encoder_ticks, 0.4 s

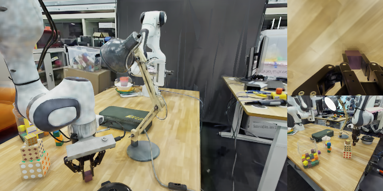R joints -8 33 1 -137 4 171 -71, 474 -70 29, 0 0 -100, -85 53 -1, 25. Camera 145 -471 479, 83 46 -31, 49 -87 2
1953,2426,2054,491,2089,3989,1242,25

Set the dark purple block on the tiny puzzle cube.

2030,2225,2045,390,2078,3886,1326,0
